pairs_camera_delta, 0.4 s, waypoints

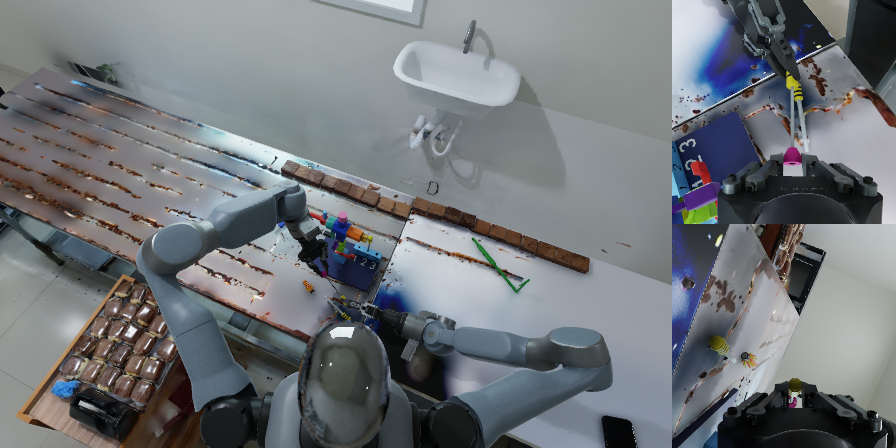R 25 230 1222, -91 -30 30, -21 -28 -94, 13. L -37 153 1259, 30 74 61, -80 54 -26, 20. Camera 1229, 2 -56 -83

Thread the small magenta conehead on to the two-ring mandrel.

R: position x=-1 y=+0 z=-2 rotation rx=+0.1 ry=-0.3 rz=+0.0 grip=-13 | L: position x=-7 y=-7 z=+6 rotation rx=+0.0 ry=-0.3 rz=-0.1 grip=-13
